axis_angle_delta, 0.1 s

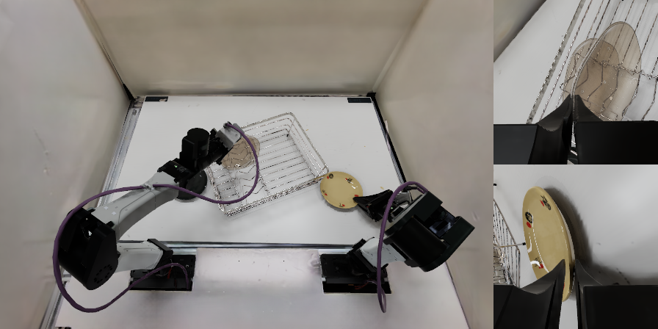R 224 -376 18, 79 23 -56, -42 -47 -78, 9. L 358 100 193, 77 -51 -37, -63 -68 -38, 3. Camera -120 23 855, 51 1 -86, 0 -100 -1

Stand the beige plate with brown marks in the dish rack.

right position: 0.3 -0.4 -0.2; rotation: -1.00 0.03 -0.01 1.5; gripper: 0.0
left position: -0.8 0.0 -1.7; rotation: -0.66 -0.42 0.63 2.5; gripper: 0.0
